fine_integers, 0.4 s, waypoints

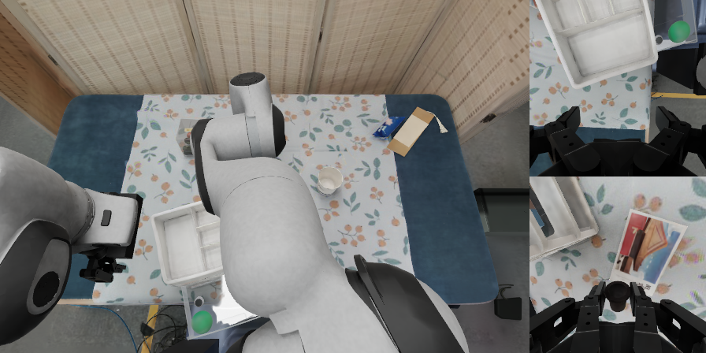R 523 -19 116, -29 -10 -95, 95 -14 -28, 27. L 327 253 319, 0 3 -100, -100 2 0, 85. Camera 230 -19 864, 38 0 -92, -1 -100 -1
52344,-1882,11587,-22497,-19728,4391,2748,32663,25323,31870,-21827,22358,292,8495

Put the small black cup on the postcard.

55308,166,5872,-24469,-18105,6538,0,32663,25324,31869,-21829,22357,291,8493
